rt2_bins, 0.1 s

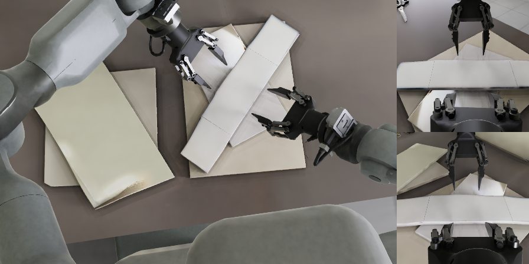R 348 -150 45, 51 57 -64, 75 -66 1, 63. L 425 -60 44, -47 -53 -71, -75 66 0, 63. Camera 117 22 1250, 15 -2 -99, -14 -99 0

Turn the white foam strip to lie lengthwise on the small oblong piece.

0 129 129 125 128 128 128 78 127 127 125 128 128 128 77
